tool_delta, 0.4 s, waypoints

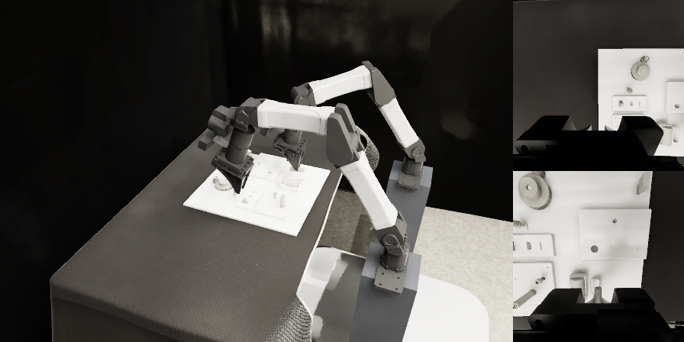R 140 753 1221, -16 98 7, 40 0 92, 12. L -46 693 1006, -28 95 13, 40 -1 92, 26. Camera 819, 0 53 85, 100 0 0

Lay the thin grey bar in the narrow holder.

R496496511499498500488 L500500500500500500501
